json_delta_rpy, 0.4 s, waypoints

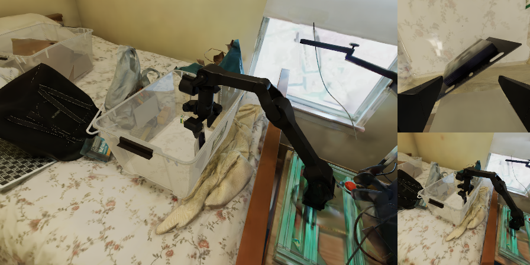R 459 -51 168, -2 0 -100, -16 -99 0, 86. Camera 228 558 703, 29 -71 -64, -90 -44 8

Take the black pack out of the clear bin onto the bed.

{"arm": {"position": {"x": -3.5, "y": -1.4, "z": -37.0}, "rotation": {"roll": -0.1, "pitch": 4.8, "yaw": -0.2}}}
